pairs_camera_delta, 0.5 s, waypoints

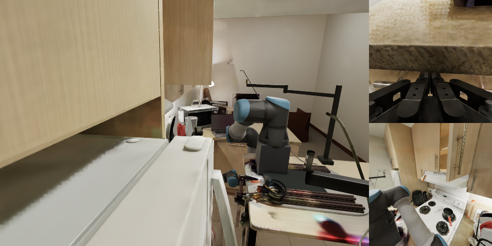R 157 543 1775, -88 45 12, 4 -19 98, 1. Camera 883, 0 -97 -26

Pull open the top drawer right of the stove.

position x=+4 y=+1 z=-1 rotation rx=-0.9 ry=+1.0 rz=-3.6 grip=-1
